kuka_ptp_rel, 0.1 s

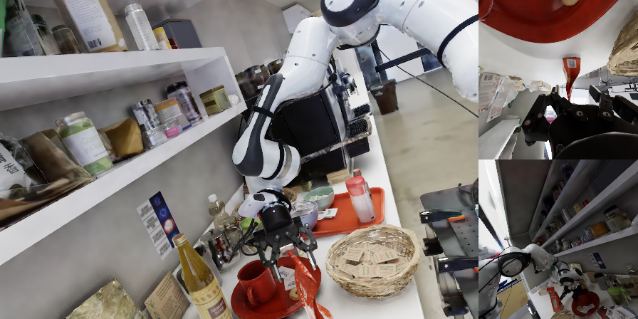R joints -40 41 39 -118 30 122 -135, 492 158 134, -29 77 -57, -94 -35 0, 74. Camera 253 757 551, 39 -90 -20, -88 -30 -37

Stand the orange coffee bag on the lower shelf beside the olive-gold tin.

PTP_REL {A1 1.14, A2 0.18, A3 0.30, A4 -0.55, A5 0.33, A6 1.13, A7 0.17}
